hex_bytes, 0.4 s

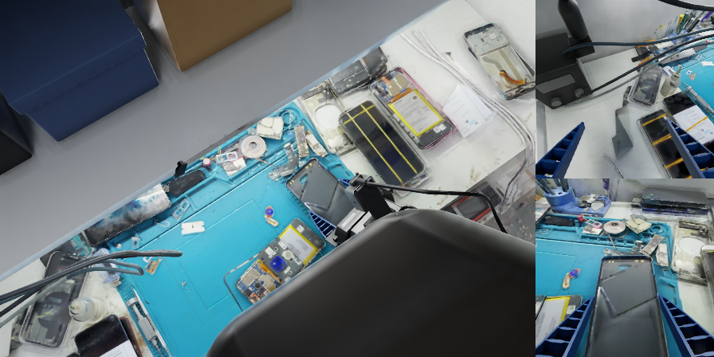R 112 775 224, -58 57 58, 71 0 71, 79. L -402 638 -136, -15 56 81, 98 1 17, 101. Camera 793, 0 95 32, 100 0 0

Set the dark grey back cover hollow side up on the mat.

90E622862BBF7FC5735EC800800800800800800000
